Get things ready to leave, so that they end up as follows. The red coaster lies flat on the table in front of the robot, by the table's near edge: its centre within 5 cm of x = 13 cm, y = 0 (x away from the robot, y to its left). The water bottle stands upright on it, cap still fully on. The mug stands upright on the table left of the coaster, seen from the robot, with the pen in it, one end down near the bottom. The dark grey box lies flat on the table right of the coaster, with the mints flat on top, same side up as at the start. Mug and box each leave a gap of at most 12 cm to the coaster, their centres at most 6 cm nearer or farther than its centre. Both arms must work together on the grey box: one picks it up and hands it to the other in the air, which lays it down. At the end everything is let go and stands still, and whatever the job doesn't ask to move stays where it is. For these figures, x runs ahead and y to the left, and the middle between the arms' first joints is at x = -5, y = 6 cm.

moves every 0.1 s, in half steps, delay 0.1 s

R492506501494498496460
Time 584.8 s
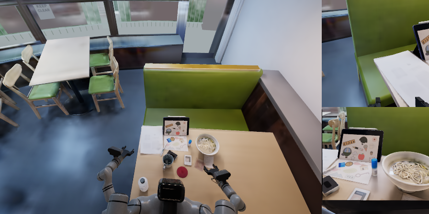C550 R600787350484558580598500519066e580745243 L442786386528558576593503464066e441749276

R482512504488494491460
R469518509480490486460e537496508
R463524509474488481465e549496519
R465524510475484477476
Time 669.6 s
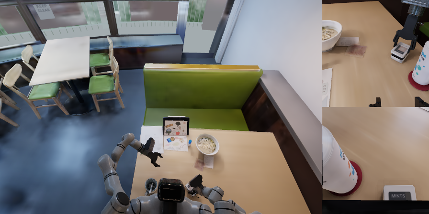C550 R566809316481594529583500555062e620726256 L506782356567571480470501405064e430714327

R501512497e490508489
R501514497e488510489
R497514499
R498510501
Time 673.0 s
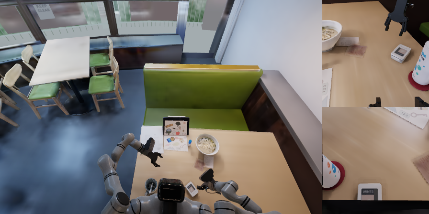C550 R581795321481594528583500556065e630708257 L506782356567571480470501405064e430714327

hold
hold
hold
hold
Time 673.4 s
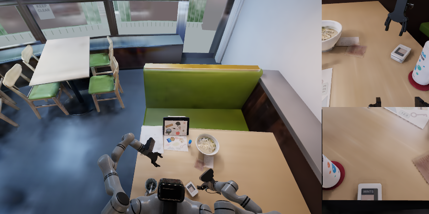C550 R581795321481594528583500556065e630708257 L506782356567571480470501405064e430714327

done
